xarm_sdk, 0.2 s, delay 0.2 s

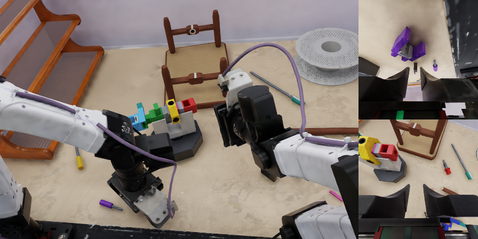R 276 -150 97, 78 45 -44, 49 -87 -1, 39. L 139 91 23, 10 13 -99, -81 59 -1, 32. Camera -250 -196 701, 65 21 -73, 14 -98 -16
right.set_servo_cartesian([275.6, -150.0, 96.9, -178.7, -64.1, 28.4])
right.set_gripper_position(372)
left.set_servo_cartesian([138.7, 91.4, 23.1, -179.4, 9.3, -126.2])
left.set_gripper_position(309)

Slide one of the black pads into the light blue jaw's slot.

right.set_servo_cartesian([275.6, -150.0, 96.8, -178.7, -64.1, 28.4])
right.set_gripper_position(376)
left.set_servo_cartesian([138.6, 92.9, 14.8, -179.8, 10.1, -126.3])
left.set_gripper_position(304)
